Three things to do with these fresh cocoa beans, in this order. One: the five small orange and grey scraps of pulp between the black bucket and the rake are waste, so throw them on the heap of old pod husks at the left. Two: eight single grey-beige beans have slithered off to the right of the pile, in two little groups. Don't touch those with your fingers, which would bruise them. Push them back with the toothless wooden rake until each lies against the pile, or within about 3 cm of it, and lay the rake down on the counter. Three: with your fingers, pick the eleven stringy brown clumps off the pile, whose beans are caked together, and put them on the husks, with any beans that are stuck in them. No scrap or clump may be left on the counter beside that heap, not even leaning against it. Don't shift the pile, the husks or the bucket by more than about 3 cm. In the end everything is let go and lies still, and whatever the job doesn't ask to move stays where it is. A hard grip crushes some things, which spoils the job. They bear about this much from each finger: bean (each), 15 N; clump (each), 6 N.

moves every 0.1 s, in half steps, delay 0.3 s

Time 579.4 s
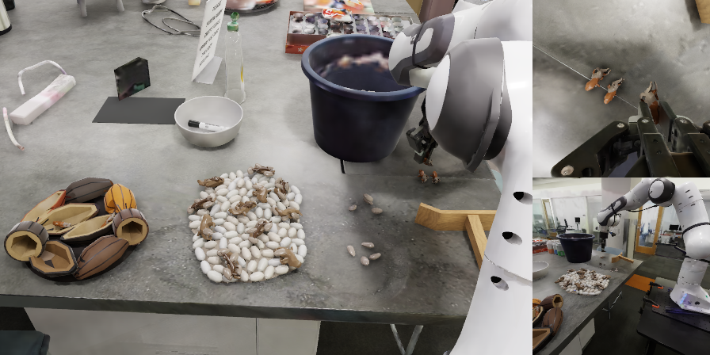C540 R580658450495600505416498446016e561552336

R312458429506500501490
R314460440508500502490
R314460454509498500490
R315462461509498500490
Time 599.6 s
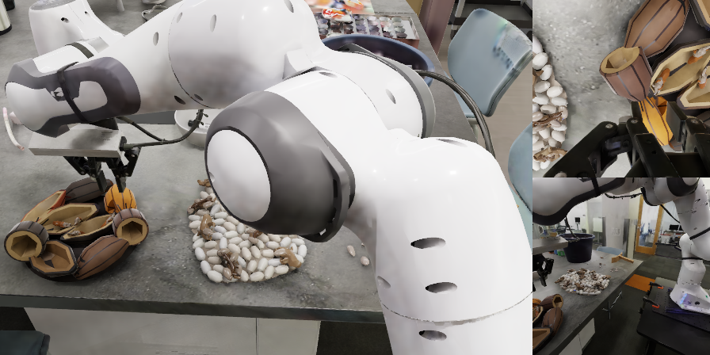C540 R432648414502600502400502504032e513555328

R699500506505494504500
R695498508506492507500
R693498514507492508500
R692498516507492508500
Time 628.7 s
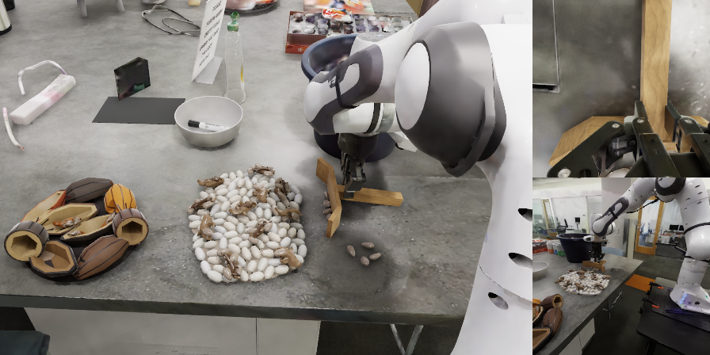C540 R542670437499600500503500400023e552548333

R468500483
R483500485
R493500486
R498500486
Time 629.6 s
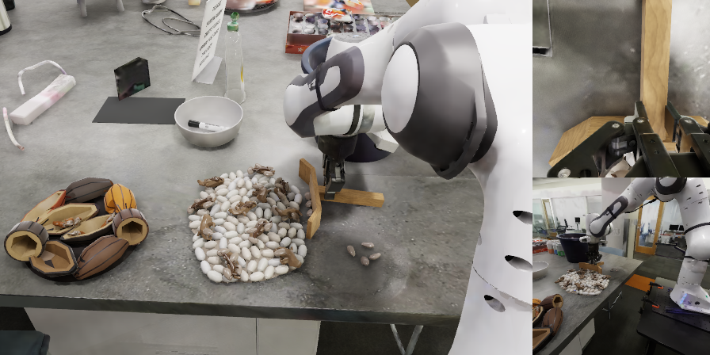C540 R533670436499600500503500400023e550548333

R545474488
R569460490
R582454477
R587452461
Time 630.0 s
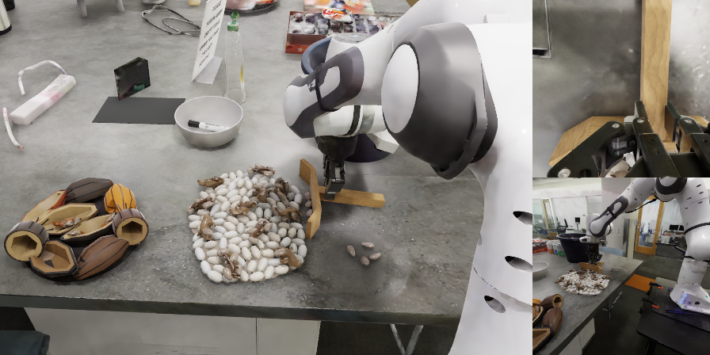C540 R534670436499600500502500400023e550547332

R585462419496498500490
R582472384
R580480354496500503490
R578482340
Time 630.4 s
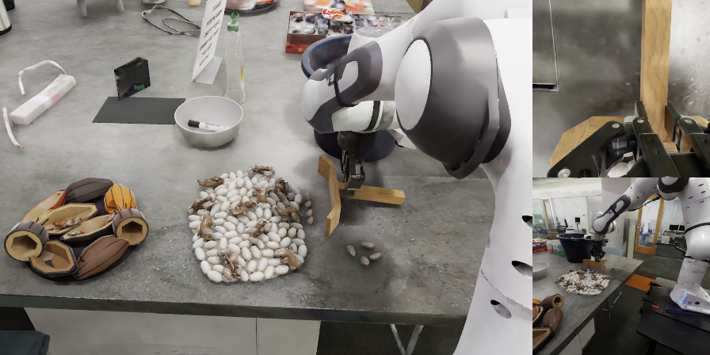C540 R545666435501600501500501400023e552545329

R575482341502500505490
R572480348503502504490
R559480371505500504490
R546482393505500504490
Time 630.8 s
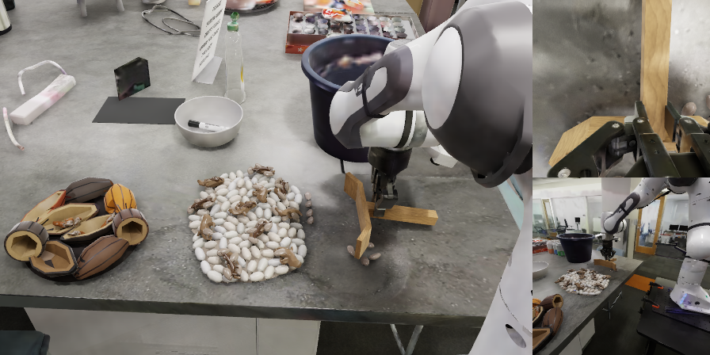C540 R557666417502600498498498400023e553538318

R525494428505498504490
R511506454505498504490
R501512479505498504490
R497512492504496506490
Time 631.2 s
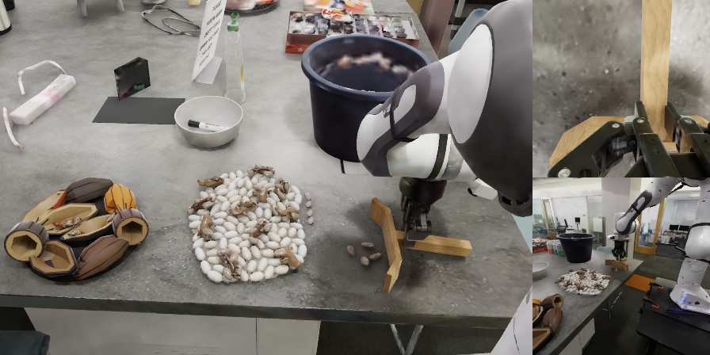C540 R567666399502600497496497400023e553533305

R498508499504498506490
R499506506504498506490
R500504509504498506490
R501502507502496505490
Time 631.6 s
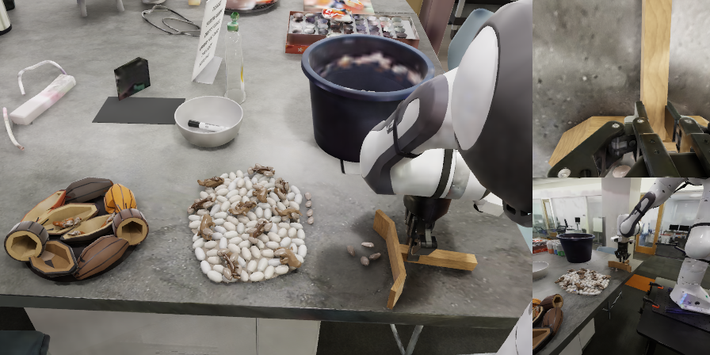C540 R568669394502600498496498400023e552532303

R501502507502496505490
R501502507502496505490
R501502507502496505490
R501500507502496505490
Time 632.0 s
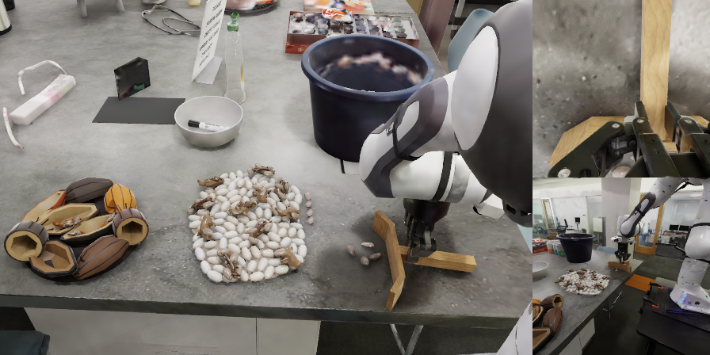C540 R567669394502600499495499400023e552532303

R502500505
R502500505
R502498505
R502498505
R500498504
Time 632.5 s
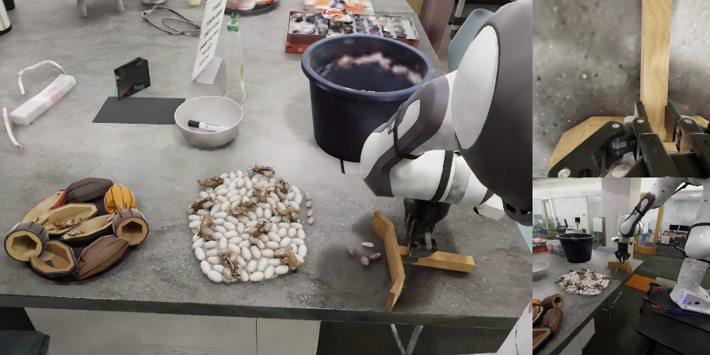C540 R567670394500600499497499400023e552532303

R500498504
R500498504
hold
hold
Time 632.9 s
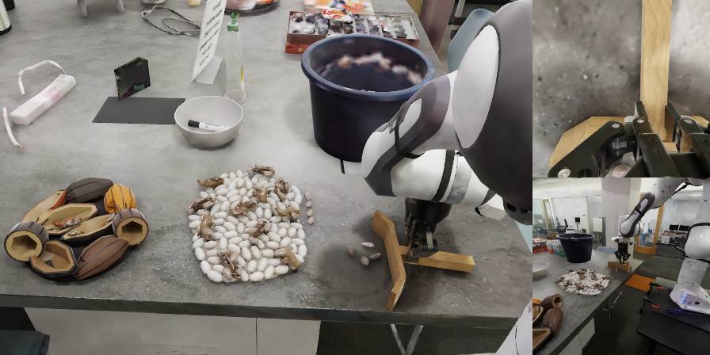C540 R567670394500600500497500400023e553532303

hold
hold
hold
hold
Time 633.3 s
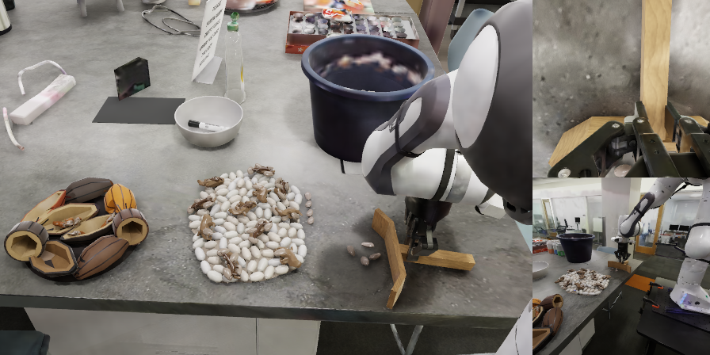C540 R568670395500600500497500400023e553532303

hold
R492500498
R483500499
R465500499
R447502499
R435502498498506499490
R429502495498510499490
R429502495498510499490
R433502492498510499490
R434500491498510499490
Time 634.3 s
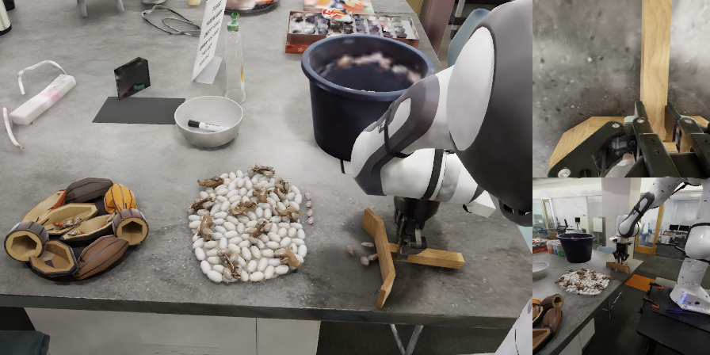C540 R562670396500600500498500400023e552532304

R435500492498510499490
R434500489498510499490
R434500489498510499490
R434500491499510497490
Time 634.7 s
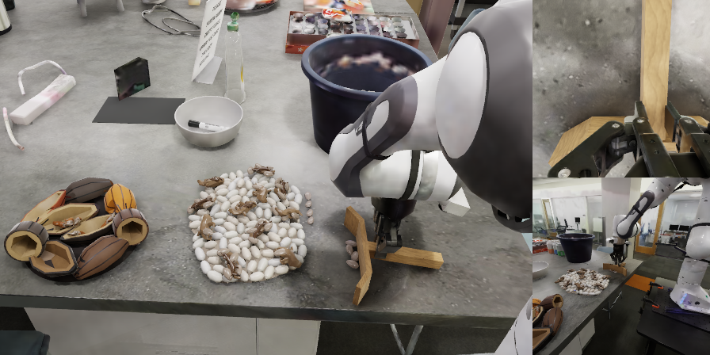C540 R552670396499600500496500400023e550532304

R434500491499510497490
R435500492499510497490
R440502491499508497490
R452502493499508497490
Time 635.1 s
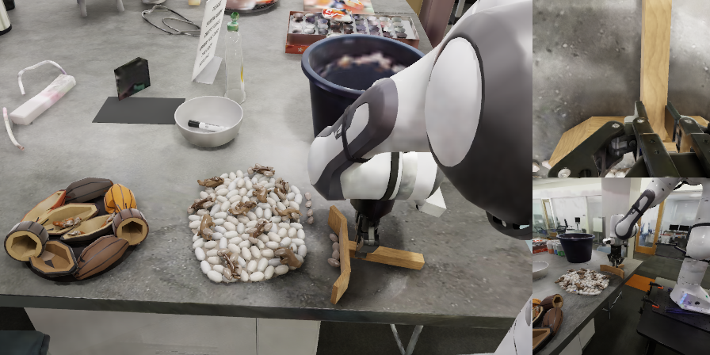C540 R543670396499600499493499400023e548532304

R462500495499506497490
R479500497501506498490
R487500498
R494500499
